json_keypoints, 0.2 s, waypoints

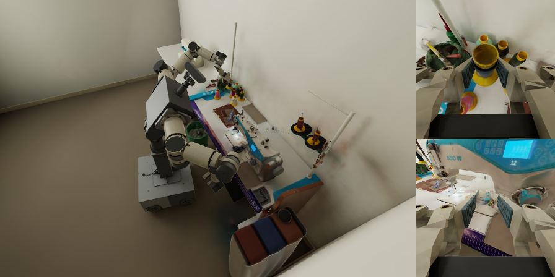R 560 -351 134, 79 51 -34, 54 -84 0, 36. L 750 446 170, 52 35 -78, 53 -85 -3, 33. Base. Head 40 44. Camera 185 -1080 1254, 15 63 -76, 97 -23 0
{"right": {"points": [464.7, -412.1, 175.0, 544.6, -327.8, 134.0, 574.8, -374.8, 134.2]}, "left": {"points": [687.4, 403.4, 262.7, 764.5, 422.9, 168.8, 736.1, 468.2, 170.2]}, "base": [0.0, 0.0, 0.000], "head": [0.698, 0.760]}

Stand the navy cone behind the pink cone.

{"right": {"points": [464.8, -412.0, 175.1, 544.7, -327.8, 134.0, 574.7, -374.5, 134.1]}, "left": {"points": [665.5, 420.4, 263.5, 733.6, 456.0, 170.8, 722.4, 472.5, 171.0]}, "base": [-0.1, 0.0, 0.001]}
